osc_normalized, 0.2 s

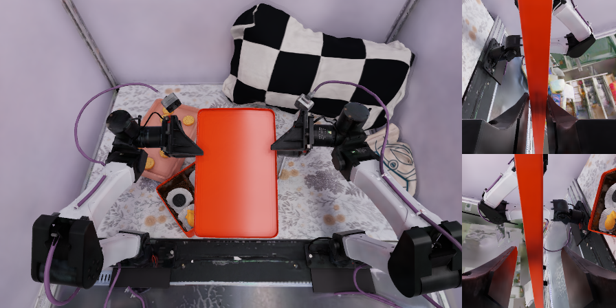R 219 -89 310, 8 100 -2, 31 -4 -95, 51. L 211 105 309, 0 -100 0, -34 0 94, 16. Camera -123 11 857, 51 2 -86, 1 -100 -2

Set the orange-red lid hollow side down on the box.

[0.000, 0.000, 0.000, 0.002, -0.004, 0.006, -0.17, 0.000, 0.000, 0.000, 0.000, 0.000, 0.000, 1.00]
